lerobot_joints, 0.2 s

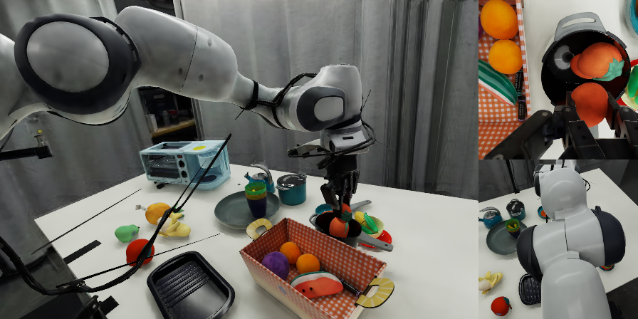R joints -12 53 -14 -66 11 116 74, 706 -274 136, -4 -2 -100, 99 -16 -3, 33. Camera 175 -469 486, 67 67 -32, 66 -74 -15
{"j1.pos": -11.6, "j2.pos": 52.6, "j3.pos": -14.4, "j4.pos": -65.9, "j5.pos": 10.5, "j6.pos": 115.8, "j7.pos": 73.8, "grip.pos": 38}

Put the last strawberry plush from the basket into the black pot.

{"j1.pos": -7.9, "j2.pos": 56.0, "j3.pos": -19.3, "j4.pos": -62.9, "j5.pos": 11.3, "j6.pos": 112.3, "j7.pos": 96.8, "grip.pos": 0}
